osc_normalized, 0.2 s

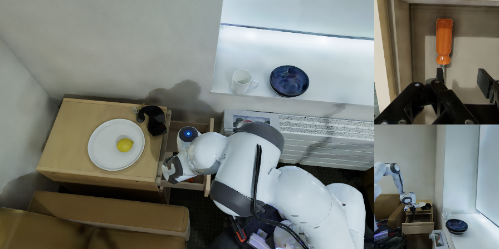R 514 86 142, 2 -1 -100, 70 71 1, 46. Camera 205 331 1321, 35 -28 -89, -64 -77 -1

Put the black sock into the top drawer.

[0.127, -0.025, 0.215, -0.015, -0.038, 0.199, -0.90]
